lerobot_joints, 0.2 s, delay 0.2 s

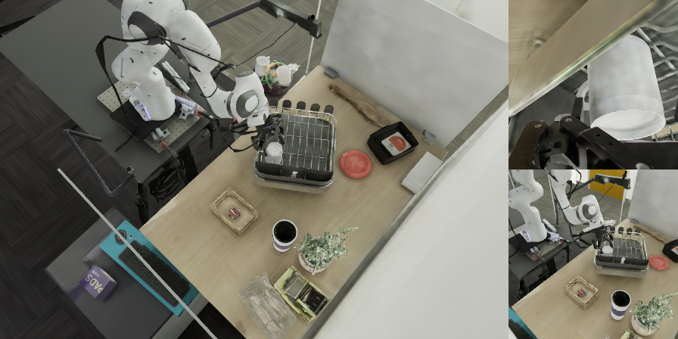R joints 4 16 6 -133 -94 167 111, 564 130 325, 54 -11 -84, 21 98 0, 86. Camera 999 -508 1687, -29 34 -90, 76 65 1
{"j1.pos": 4.0, "j2.pos": 15.8, "j3.pos": 6.1, "j4.pos": -133.0, "j5.pos": -94.4, "j6.pos": 167.0, "j7.pos": 111.0, "grip.pos": 97}

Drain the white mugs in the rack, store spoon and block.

{"j1.pos": 4.2, "j2.pos": 5.3, "j3.pos": 7.7, "j4.pos": -140.3, "j5.pos": -80.4, "j6.pos": 167.2, "j7.pos": 97.1, "grip.pos": 97}
